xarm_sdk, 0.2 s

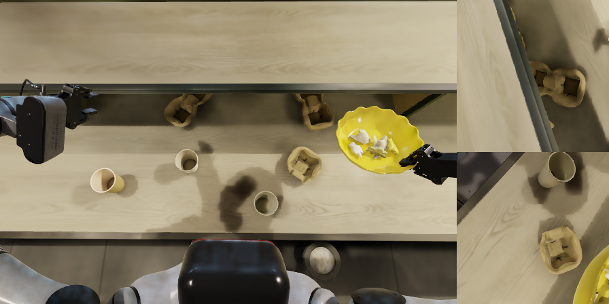R 283 -412 311, 26 30 -92, 72 57 39, 6. L 399 300 375, 55 -22 -81, -75 30 -59, 31. Camera 143 -10 858, 29 1 -96, 1 -100 -1
right.set_servo_cartesian([283.1, -412.4, 311.3, 156.9, -3.8, 129.8])
right.set_gripper_position(80)
left.set_servo_cartesian([399.2, 299.7, 375.5, -143.7, 0.2, -111.8])
left.set_gripper_position(417)

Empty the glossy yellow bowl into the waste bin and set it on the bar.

right.set_servo_cartesian([258.1, -443.6, 258.5, 155.2, -4.3, 132.4])
right.set_gripper_position(0)
left.set_servo_cartesian([399.2, 299.7, 375.4, -143.8, 0.2, -111.8])
left.set_gripper_position(419)
